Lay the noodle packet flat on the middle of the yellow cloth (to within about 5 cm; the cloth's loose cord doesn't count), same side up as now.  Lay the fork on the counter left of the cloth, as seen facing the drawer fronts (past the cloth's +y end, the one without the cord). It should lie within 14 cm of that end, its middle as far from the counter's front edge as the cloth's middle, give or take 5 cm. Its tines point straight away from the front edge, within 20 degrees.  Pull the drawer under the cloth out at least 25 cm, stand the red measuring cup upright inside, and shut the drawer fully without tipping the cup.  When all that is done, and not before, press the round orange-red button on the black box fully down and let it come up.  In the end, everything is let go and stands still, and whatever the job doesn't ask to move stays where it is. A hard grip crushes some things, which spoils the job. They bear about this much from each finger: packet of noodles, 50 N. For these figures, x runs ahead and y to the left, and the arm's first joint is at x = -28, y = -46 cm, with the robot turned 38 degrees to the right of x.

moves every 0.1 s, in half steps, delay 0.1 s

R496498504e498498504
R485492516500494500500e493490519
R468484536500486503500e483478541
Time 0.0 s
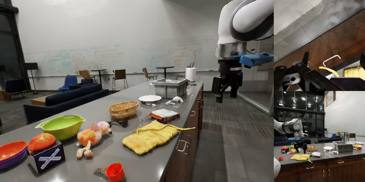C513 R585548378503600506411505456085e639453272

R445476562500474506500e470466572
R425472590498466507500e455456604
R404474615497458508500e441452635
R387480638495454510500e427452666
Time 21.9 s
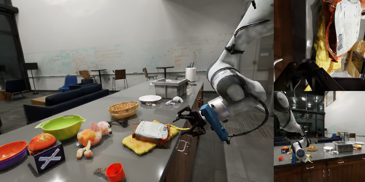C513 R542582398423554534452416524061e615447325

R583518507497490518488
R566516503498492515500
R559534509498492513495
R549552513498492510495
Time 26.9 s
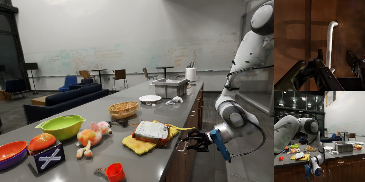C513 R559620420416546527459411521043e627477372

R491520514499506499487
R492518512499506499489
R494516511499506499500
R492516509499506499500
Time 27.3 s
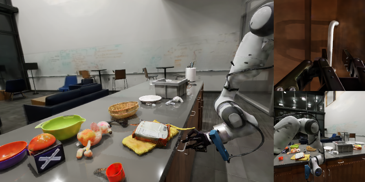C513 R558621421415546528459411522030e626478373

R492516509499506499500
R494516508
R497514505
R500508503
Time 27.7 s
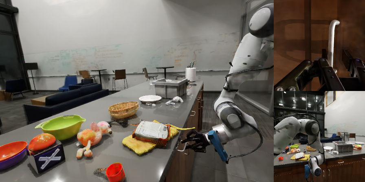C513 R557622422416546529460412523030e626479373

R503504503
R504498502
R504496502501500499470
R503496500500500500470
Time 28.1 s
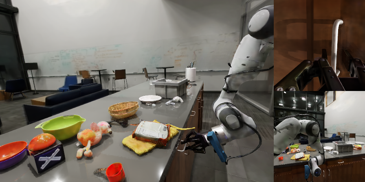C513 R557623422417547529459412523029e626480374

R501496499500500500472
R501496499500500500481
R503498497500500500490
R503498497500500500491
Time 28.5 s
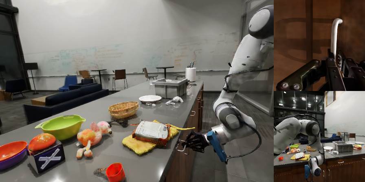C513 R557623422417546530459412523009e627480374

R503498497500500500491
R503498497500500500491
R503498497
R503498497
R503498497
R503498497
R522498486
R544498474
R569498460498500494491
R588498449494500490491
R584498450492498488491
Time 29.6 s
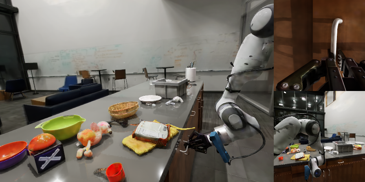C513 R561623420417547530458412524009e628479373

R590498447491498487491
R591498446490498482491
R590498447488496481491
R593498445487496479491
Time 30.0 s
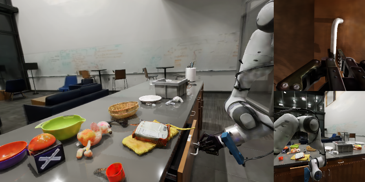C513 R573623414420553530454415526009e631474369

R597498444484496479491
R595498445484498479491
R597498444484498479491
R597498444484498479491
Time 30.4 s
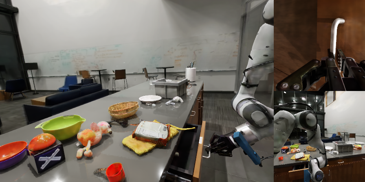C513 R585623407425561527446421530010e633469365

R595498445484498479491
R595498445484498479491
R594498443484498479491
R590498447484498479491
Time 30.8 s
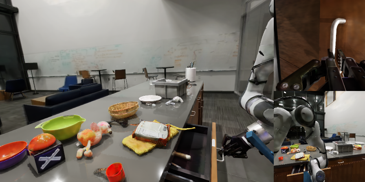C513 R598623399431569523439428534010e634465360

R568498459488498484491
R557498465488498487491
R549496470489498488491
R541496474491498490491
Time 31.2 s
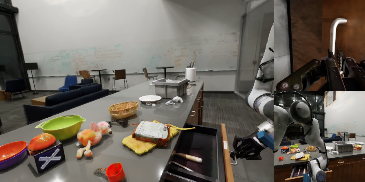C513 R608623394437575520434434537010e635462356

R538496477491498490491
R534496478491498492491
R531496481492496494491
R527496482492496494491
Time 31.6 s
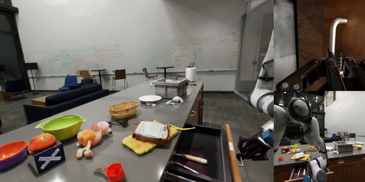C513 R613624391440578519432438539010e636461355

R525496483493498495491
R524496484495498494491
R522496486495498494491
R518496487493498495491
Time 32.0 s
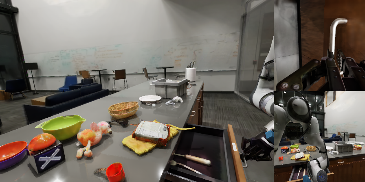C513 R616624389441579518431440539010e636460354

R513496491495498497491
R509496492495498497491
R507496493
R506496495
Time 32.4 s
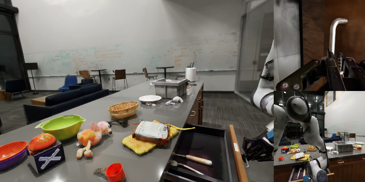C513 R617624389442580517430441540010e636460354

R506496495
R504496496
R502496496
R499496499
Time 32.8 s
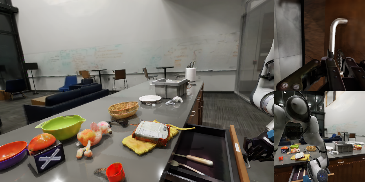C513 R618624388443581516429442540010e636460353

R497496500
R494496500
R494496500
R494496500
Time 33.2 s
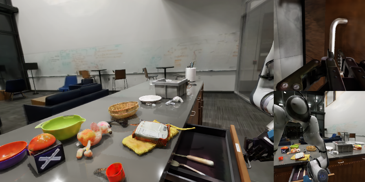C513 R618624388443581515429443540010e636460353

R494496500
R494496500
R494496500
R497498500501498501514
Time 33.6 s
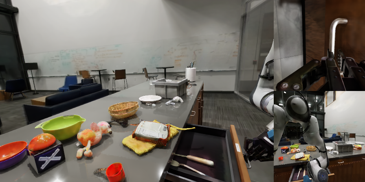C513 R618624388443581515429443541010e636460353

R500500500
R500500500501498501511
R501500504
R504504510
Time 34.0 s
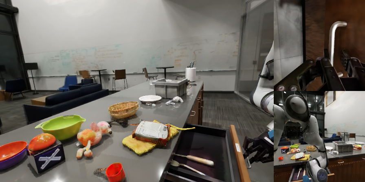C513 R618623387443581514428443540022e636459352

R505506512
R504508510
R504508510
R504508510
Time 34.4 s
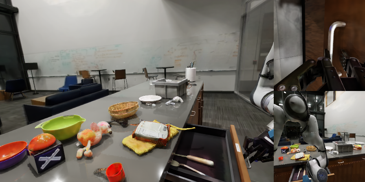C513 R618622387443581515428443540020e635459352

R504508507
R503510503
R503510500
R517488493
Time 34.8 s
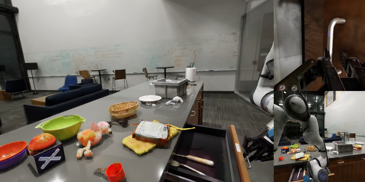C513 R618623388443581515429442540020e636459352

R533464489
R548442487
R552422486
R541406485506492492500
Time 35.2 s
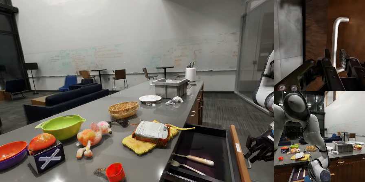C513 R623621387442581513428442539020e637458350

R522396486509482486500
R501392489513472481506
R488392489516466478506
R476394491514468474512
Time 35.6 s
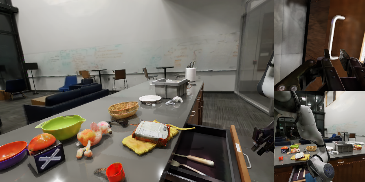C513 R628610386445583509422445529024e635451338

R468398494513470472507
R442394501509476471519
R423388509508482469514
R407390516508486469524
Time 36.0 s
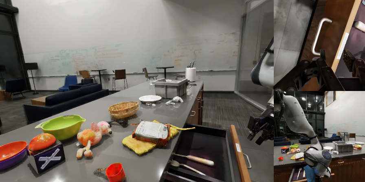C513 R623597387452587503414452514039e629446320

R400392517506490471516
R398398515506490471525
R400402514506490473520
R400402517504490475525
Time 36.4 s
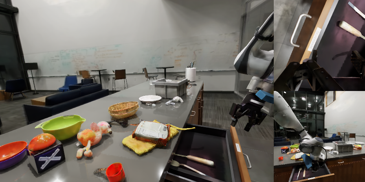C513 R608583391464593500407464506064e621444303

R397402522503490476517
R427426517504494483513
R455454510503498492508
R483478502
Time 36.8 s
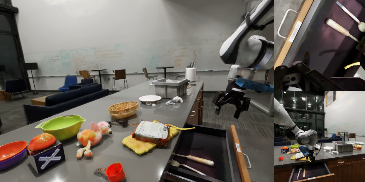C513 R595571394474597499403474501085e617446294

R496490498
R496492498
R497492500
R497492500
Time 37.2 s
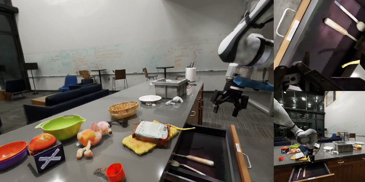C513 R594570394474597499403474501085e617446292

R497492500
R496494498
R496496498
hold
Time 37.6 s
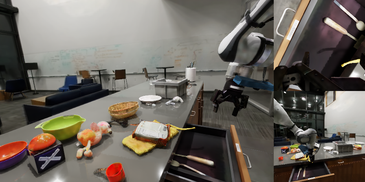C513 R594569394474597500403474501085e616446292

hold
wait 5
R493500501499496499500e501498504
R463496503499486496500e507496517
R417492506498470494500e512492538
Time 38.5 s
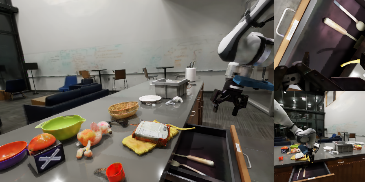C513 R593569394475597500403475500085e616446291

R361486508498454491500e516490563
R304484505496440490500e514488594
R261486492498428489500e503490621
R227492472497418487500e484494642
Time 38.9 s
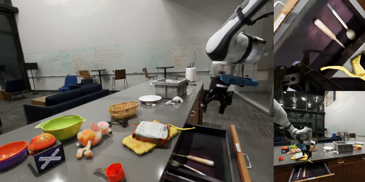C513 R575566392482598496404482477085e618445295

R296500478496440493500e478498621
R283508460496438493500e456508625
R272514435499432490500e434518622
R236516397504424489500e410528622
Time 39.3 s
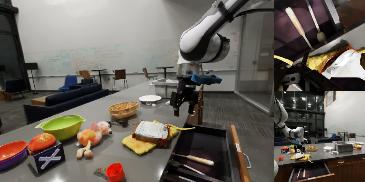C513 R542564385491599493418488445085e616445308

R290516413502444493500e423526597
R291520391502446496500e408534584
R305526382503444495500e398542569
R303530362506442495500e386550558
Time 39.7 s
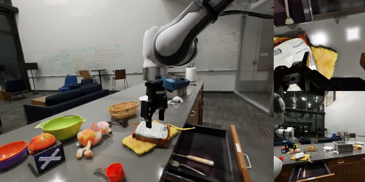C513 R510565368497600495440494420085e606448318

R314534353507446496500e384552544
R349536372504458496500e396550530
R396532416503472497500e419542523
R438526466500484497500e445530519
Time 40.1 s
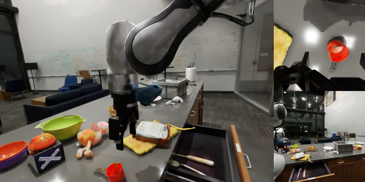C513 R485567344499600500463499407085e594452322

R467520499500494497500
R484516515
R489514512
R490514506
